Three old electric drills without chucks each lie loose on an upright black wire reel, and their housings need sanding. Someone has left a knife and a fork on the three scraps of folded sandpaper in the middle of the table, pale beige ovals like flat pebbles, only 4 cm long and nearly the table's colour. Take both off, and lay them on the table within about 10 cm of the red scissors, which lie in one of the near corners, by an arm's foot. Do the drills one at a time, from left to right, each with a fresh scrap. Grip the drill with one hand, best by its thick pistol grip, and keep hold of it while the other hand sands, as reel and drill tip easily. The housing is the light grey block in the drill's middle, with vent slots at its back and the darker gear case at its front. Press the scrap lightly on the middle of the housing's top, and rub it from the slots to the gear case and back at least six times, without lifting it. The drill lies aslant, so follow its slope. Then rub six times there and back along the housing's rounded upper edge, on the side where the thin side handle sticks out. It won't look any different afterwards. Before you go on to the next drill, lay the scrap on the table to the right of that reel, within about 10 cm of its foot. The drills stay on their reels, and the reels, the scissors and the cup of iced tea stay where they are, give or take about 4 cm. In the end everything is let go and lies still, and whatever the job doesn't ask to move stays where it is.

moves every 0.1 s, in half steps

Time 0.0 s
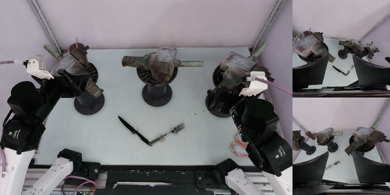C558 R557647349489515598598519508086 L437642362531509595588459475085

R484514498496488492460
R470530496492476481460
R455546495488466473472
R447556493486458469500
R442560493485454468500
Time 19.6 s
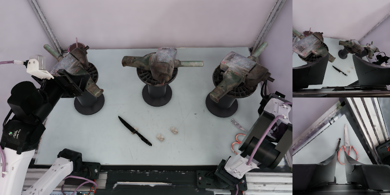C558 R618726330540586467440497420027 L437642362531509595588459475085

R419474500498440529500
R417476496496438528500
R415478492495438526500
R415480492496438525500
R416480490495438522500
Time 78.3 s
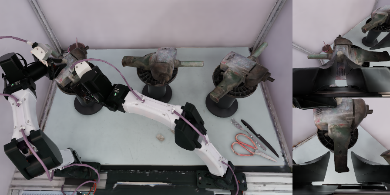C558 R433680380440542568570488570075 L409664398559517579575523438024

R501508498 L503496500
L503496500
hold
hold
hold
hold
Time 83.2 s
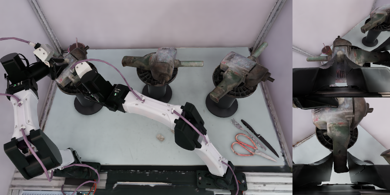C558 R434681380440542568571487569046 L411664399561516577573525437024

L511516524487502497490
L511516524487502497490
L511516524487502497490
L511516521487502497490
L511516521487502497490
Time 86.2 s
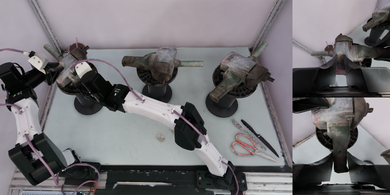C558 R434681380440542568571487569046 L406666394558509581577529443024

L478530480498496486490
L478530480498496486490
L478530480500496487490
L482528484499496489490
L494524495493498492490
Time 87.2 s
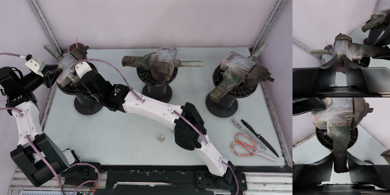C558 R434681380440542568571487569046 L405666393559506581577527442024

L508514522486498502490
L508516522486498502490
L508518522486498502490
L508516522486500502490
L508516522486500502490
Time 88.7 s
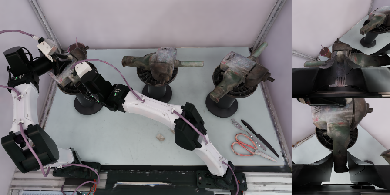C558 R434681380440542568571487569046 L414663402564518575571522433024

L511516524487504497490
L511516524488504499490
L513518523488504499490
L512518520488502499490
L503520510491500498490
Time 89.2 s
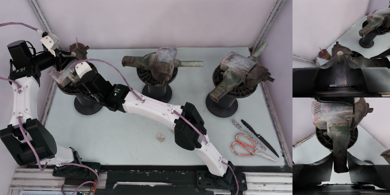C558 R434681380440542568571487569046 L417663406567521572569520430024

L492524501494496498490
L483526492496494499490
L480528487498492499490
L476530481500492500490
L472530478501490498490
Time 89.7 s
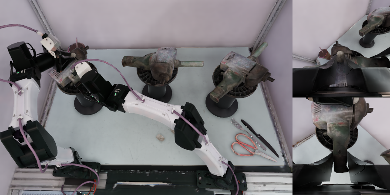C558 R434681380440542568571487569046 L417663404566520573570521431024

L469530481501490498490
L471530482501490498490
L471530482500492497490
L474532482500492497490
L472532481500492497490
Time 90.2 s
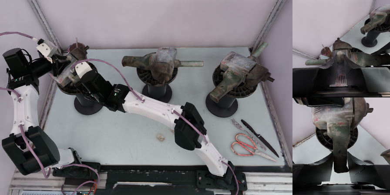C558 R434681380440542568571487569046 L413664401562517576572525436024

L475532480500492497490
L475532480499494494490
L476530481501494493490
L476530481501494493490
L475532480500494490490
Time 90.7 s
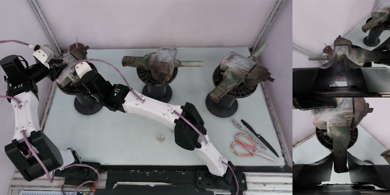C558 R434681380440542568571487569046 L409665398560514579574528439024

L475532480499494489490
L476530479499496489490
L476532479497494488490
L476532479498494486490
L477532477500494487490
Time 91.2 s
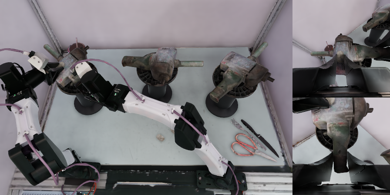C558 R434681380440542568571487569046 L406666394558509581577529442024

L478530480500496487490
L478530480498496486490
L478530480498496486490
L482528484496496489490
L494524495493498492490
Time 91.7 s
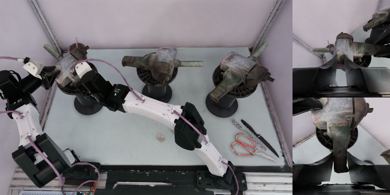C558 R434681380440542568571487569046 L403667391556504583579528445024

L503520505489500494490
L511518511488502496490
L513516516487502497490
L514514521486502499490
L511514521487500500490
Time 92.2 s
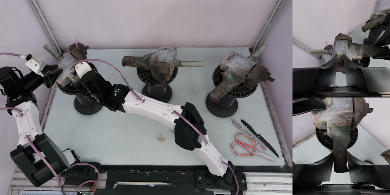C558 R434681380440542568571487569046 L405666393559507581577527442024

L508514522486498502490
L508516522486498502490
L508514522486500502490
L507516523488500503490
L508516522488500503490
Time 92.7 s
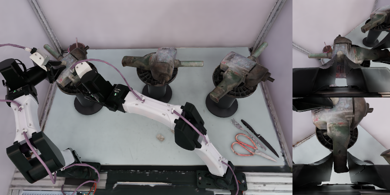C558 R434681380440542568571487569046 L409665396560512579575526439024

L508516522488500503490
L505516517489498501490
L504518518487498500490
L504518518488500499490
L508514522488502499490
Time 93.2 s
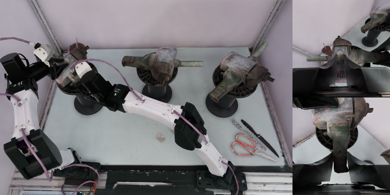C558 R434681380440542568571487569046 L411664399561516577573525437024

L511516524488502499490
L513516523487502497490
L513516523487502497490
L510516523487502497490
L510516523487502497490
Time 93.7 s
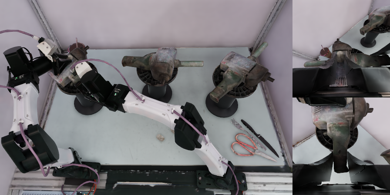C558 R434681380440542568571487569046 L414663403564518575571522433024

L511516524487502497490
L513516523487504497490
L513518523487504497490
L511518521487504497490
L501520511491500498490
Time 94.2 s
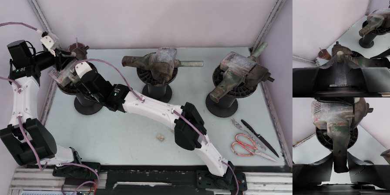C558 R434681380440542568571487569046 L417663406567521571569519430024

L492524501496496499490
L483526492497494500490
L481528485500492500490
L478530480500492500490
L472530478500490500490
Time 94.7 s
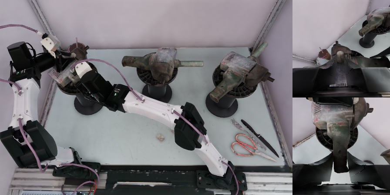C558 R434681380440542568571487569046 L417663404566520573570521431024

L469530481501490498490
L471530482501490498490
L471530482501492498490
L472530481500492497490
L472530481500492497490
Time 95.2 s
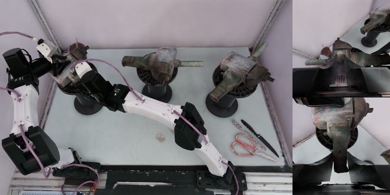C558 R434681380440542568571487569046 L413664401562518576572524435024

L476530481501492498490
L476532481501492496490
L475530483502494494490
L474530482501494493490
L474530482500494490490
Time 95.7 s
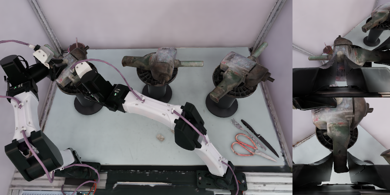C558 R434681380440542568571487569046 L409665398560514579574528439024

L475532480499494489490
L476532479499494489490
L476532479497494488490
L476532479498494486490
L476530479498496486490
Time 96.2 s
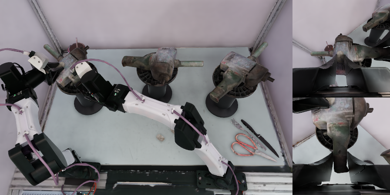C558 R434681380440542568571487569046 L406666394558509581577529442024

L476530479500496487490
L478530480498496486490
L479530478500494487490
L484528485497496488490
L494524495493498492490
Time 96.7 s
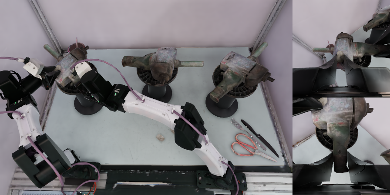C558 R434681380441542568571487569046 L403667391556504583579528445024

L503520505489500494490
L510518513488502496490
L512516517487502497490
L514514521487502500490
L511514521486500502490
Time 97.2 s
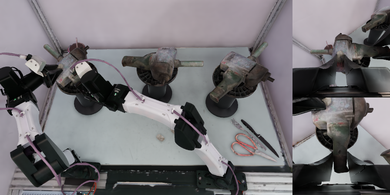C558 R434681380441542568571487569046 L405666393558507581577527442024

L508514522486500502490
L508516522486500502490
L508518522486500502490
L508518522486500502490
L508514522486500502490
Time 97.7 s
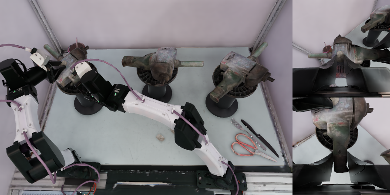C558 R434681380441542568571487569046 L408665396560511579575526439024

L508516522486498502490
L505516517489498501490
L505518517489498501490
L504516518490500500490
L507514523488502499490
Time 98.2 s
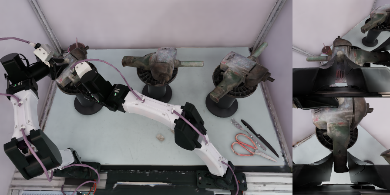C558 R434681380441542568571487569046 L411664399561516577573525437024

L510514523488502499490
L511516524487502497490
L513516523487502497490
L513516523487502497490
L511516524487502497490
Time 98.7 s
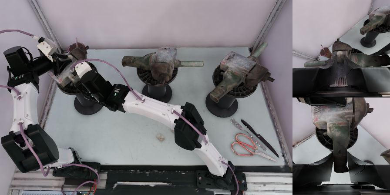C558 R434681380441542568571487569046 L414663402564518575571523434024

L513516523487502497490
L511516524487504497490
L513518523487504497490
L511518521487502497490
L501520508491500498490
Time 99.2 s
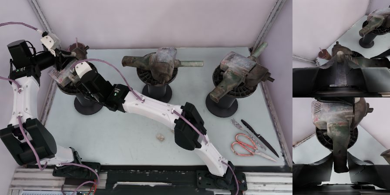C558 R434681380441542568571487569046 L417663406567521572569519430024

L491524498494496498490
L482526491497494498490
L481528485498494499490
L476530481500492500490
L473530479498490499490
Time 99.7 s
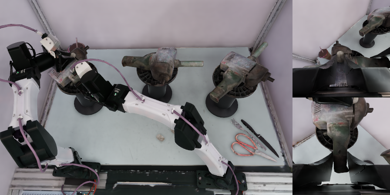C558 R434681380441542568571487569046 L416663404565520573570521432024

L472530481501492498490
L472530481501492498490
L472530481501492498490
L472530481501492498490
L472532481501492498490
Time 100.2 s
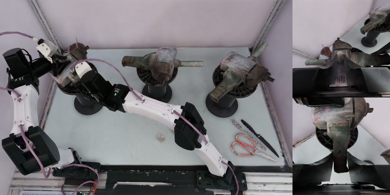C558 R434681380441542568571487569046 L413664401562518576572524436024

L475530480501492498490
L476530481501494496490
L476530481501494493490
L475530480502494491490
L475532480500494490490
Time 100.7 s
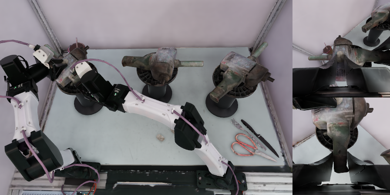C558 R434681380441542568571487569046 L409665398560514579574528439024

L475530480500494490490
L476530481499496489490
L475530480499496489490
L476530479500494487490
L476532479500494487490
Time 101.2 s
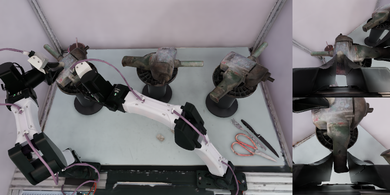C558 R434681380441542568571487569046 L406666394558508581576529442024

L479532478500494487490
L478530480498494486490
L478530480498496486490
L481528485496496489490
L494524495493498492490
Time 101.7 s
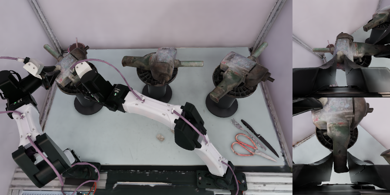C558 R434681380441542568571487569046 L403667391556504583579528445024

L503520505489500494490
L511518511488502496490
L513516516487502497490
L515514520486502499490
L510514520486500502490
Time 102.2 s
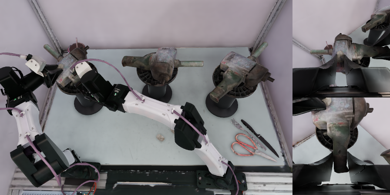C558 R434681380441542568571487569046 L405666393558506581577527442024

L508516522486500502490
L508516522486500502490
L508518522486500502490
L508516522486498502490
L508514522488498503490
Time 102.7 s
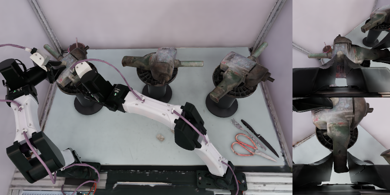C558 R434681380441542568571487569046 L409665396560512579575526439024

L508514522488498503490
L502516517489498501490
L504516518489500501490
L505516519488500499490
L510514523488502499490
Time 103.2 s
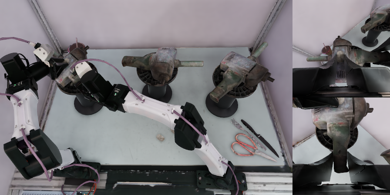C558 R434681380441542568571487569046 L411664399561516577573525437024

L510516523488502499490
L510516523487502497490
L510516523487502497490
L513516523487502497490
L513516523487504497490
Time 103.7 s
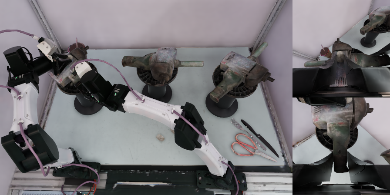C558 R434681380441542568571487569046 L414663403564519575571522433024

L513516523487504497490
L511516524487504497490
L513518523487502497490
L511518521488502499490
L503520510491498498490
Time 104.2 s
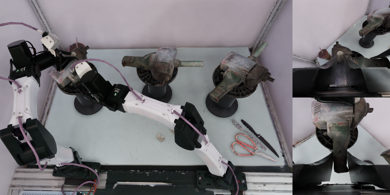C558 R434681380441542568571487569046 L417663406567521572569520430024

L490524500494496498490
L482526491497494498490
L480528487498492499490
L476530481500492500490
L473530479498490499490
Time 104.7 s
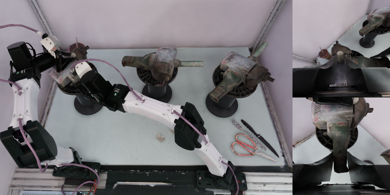C558 R434681380441542568571487569046 L417663404565520573570521432024

L471530479500490497490
L472530481501492498490
L472530481501492498490
L474530482501492498490
L474530482501492498490
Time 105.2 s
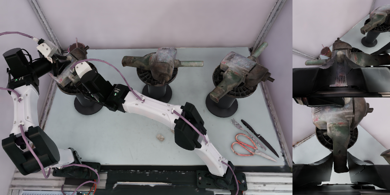C558 R434681380441542568571487569046 L413664401562518576572524435024

L474532482500492497490
L474532482501494496490
L475530480501494493490
L475530480502494491490
L475530480500494490490
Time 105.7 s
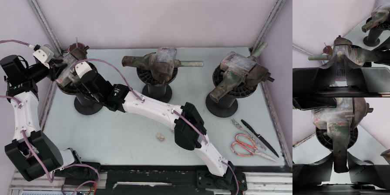C558 R434681380441542568571487569046 L409665398560514579574528439024

L475530480500494490490
L475530480499494489490
L476530479499494489490
L476530479500494487490
L478530480500496487490
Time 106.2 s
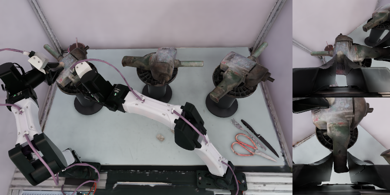C558 R434681380441542568571487569046 L406666395558509581577529442024

L478530480500496487490
L478530480498496486490
L476530479498494486490
L482528484496496489490
L494524495493498492490
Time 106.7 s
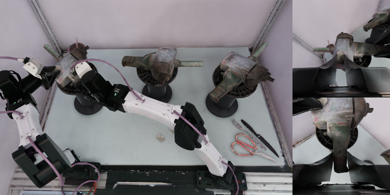C558 R434681380441542568571487569046 L402667391556504583579528445024

L506520505491502495490
L511518511488502496490
L513516516487502497490
L514514521486502499490
L510514523487500500490
